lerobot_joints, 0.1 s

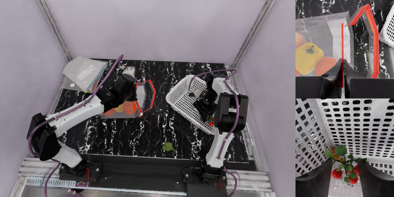R joints -5 115 84 -70 -7 -49, 304 -334 65, -16 13 -98, 68 -70 -21, 45. L joints -43 85 70 -24 -21 -28, 337 59 219, 78 -23 -58, -16 -97 17, 2. Camera -188 -42 967, 55 4 -83, 6 -100 0
{"right_j1.pos": -4.7, "right_j2.pos": 114.5, "right_j3.pos": 84.3, "right_j4.pos": -70.0, "right_j5.pos": -6.8, "right_j6.pos": -49.0, "right_grip.pos": 51, "left_j1.pos": -42.7, "left_j2.pos": 84.9, "left_j3.pos": 69.9, "left_j4.pos": -24.0, "left_j5.pos": -20.7, "left_j6.pos": -27.8, "left_grip.pos": 2}

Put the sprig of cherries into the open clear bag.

{"right_j1.pos": -4.6, "right_j2.pos": 113.4, "right_j3.pos": 84.7, "right_j4.pos": -70.7, "right_j5.pos": -6.8, "right_j6.pos": -49.2, "right_grip.pos": 0, "left_j1.pos": -42.7, "left_j2.pos": 84.9, "left_j3.pos": 69.9, "left_j4.pos": -24.0, "left_j5.pos": -20.7, "left_j6.pos": -27.8, "left_grip.pos": 0}
